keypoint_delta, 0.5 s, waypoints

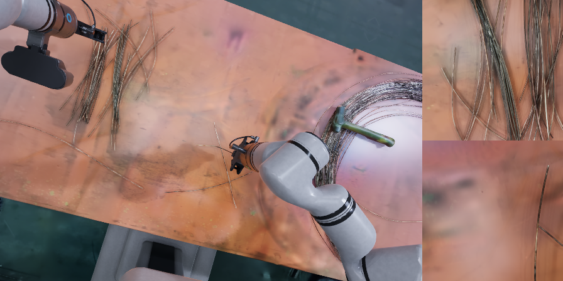R 165 654 -19, -1 100 0, -43 0 -90, 1. L -173 605 255, 13 96 26, -94 4 33, 13. Camera 709, 15 99 3, 99 -15 0

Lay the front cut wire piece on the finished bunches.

R502532501497500497501500506 L500500500496501501504500498
